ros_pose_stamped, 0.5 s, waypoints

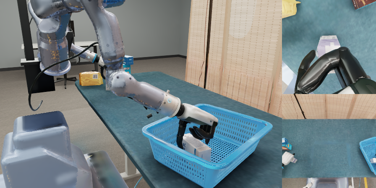R 348 -503 55, 1 25 -97, 100 0 1, 86, tips -25 78 133, -33 149 136, -34 78 85, -46 79 69, -62 78 62. L 338 363 70, -1 0 -100, 89 -47 0, 64, tips 23 88 124, 39 140 134, 37 79 83, 48 81 66, 63 82 57. Camera -45 -1007 414, 38 87 -30, 92 -40 0
right_pose: {position: {x: 0.3480, y: -0.5027, z: 0.0551}, orientation: {x: -0.701, y: -0.702, z: -0.092, w: 0.087}}
right_gripper: {position: 0.0859}
right_thumb: {thumb_x: -0.0249, thumb_y: 0.0782, thumb_z: 0.1325}
right_index: {index_x: -0.0329, index_y: 0.1489, index_z: 0.1355}
right_middle: {middle_x: -0.0344, middle_y: 0.0781, middle_z: 0.0855}
right_ring: {ring_x: -0.0465, ring_y: 0.0789, ring_z: 0.0694}
right_little: {little_x: -0.0619, little_y: 0.0783, little_z: 0.0620}
left_pose: {position: {x: 0.3383, y: 0.3632, z: 0.0699}, orientation: {x: -0.856, y: -0.517, z: 0.003, w: 0.001}}
left_gripper: {position: 0.0636}
left_thumb: {thumb_x: 0.0234, thumb_y: 0.0875, thumb_z: 0.1240}
left_index: {index_x: 0.0391, index_y: 0.1397, index_z: 0.1345}
left_middle: {middle_x: 0.0373, middle_y: 0.0790, middle_z: 0.0831}
left_ring: {ring_x: 0.0476, ring_y: 0.0811, ring_z: 0.0656}
left_little: {little_x: 0.0631, little_y: 0.0816, little_z: 0.0570}

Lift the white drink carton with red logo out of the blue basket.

right_pose: {position: {x: 0.3467, y: -0.5040, z: 0.0525}, orientation: {x: -0.701, y: -0.702, z: -0.090, w: 0.086}}
right_gripper: {position: 0.0000}
right_thumb: {thumb_x: -0.0196, thumb_y: 0.0928, thumb_z: 0.1181}
right_index: {index_x: -0.0340, index_y: 0.1269, index_z: 0.1354}
left_pose: {position: {x: 0.3382, y: 0.3634, z: 0.0700}, orientation: {x: -0.856, y: -0.517, z: 0.003, w: 0.001}}
left_gripper: {position: 0.0704}
left_index: {index_x: 0.0391, index_y: 0.1394, index_z: 0.1345}
